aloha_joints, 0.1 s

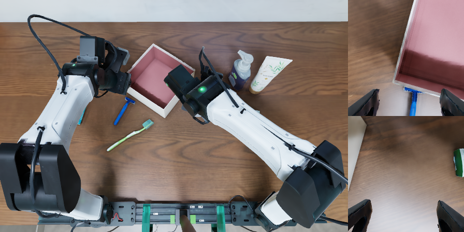R joints 41 103 83 -61 24 58, 328 -67 138, 37 -22 -90, -36 -93 8, 58. L joints -3 100 75 -38 11 16, 417 205 124, 43 -19 -88, -35 -94 3, 57. Camera 65 33 788, 32 0 -95, 0 -100 0
[-0.055, 1.741, 1.302, -0.668, 0.185, 0.272, 0.62, 0.707, 1.791, 1.454, -1.066, 0.418, 1.017, 0.62]

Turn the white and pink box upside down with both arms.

[-0.085, 1.886, 1.545, -0.811, 0.192, 0.369, 0.55, 0.707, 1.935, 1.696, -1.178, 0.340, 1.142, 0.57]
